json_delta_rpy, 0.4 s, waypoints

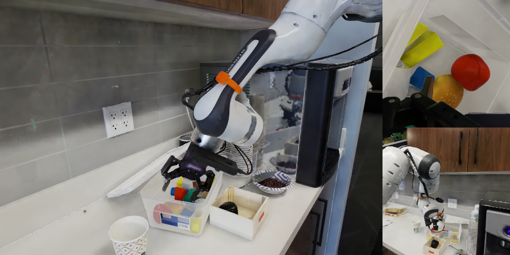R 580 134 92, 25 41 -88, 49 73 48, 89. Camera 113 550 488, 67 -69 -29, -72 -69 -3

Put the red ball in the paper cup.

{"arm": {"position": {"x": 18.7, "y": 9.1, "z": -11.6}, "rotation": {"roll": 0.5, "pitch": -1.5, "yaw": 0.8}}}
